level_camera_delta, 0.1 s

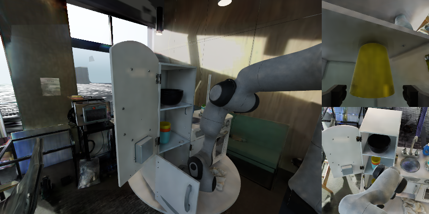R 64 600 659, -76 33 56, -60 1 -80, 76. Camera 755, 1 23 97, 100 -2 0

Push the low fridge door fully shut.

R537470467499499501502
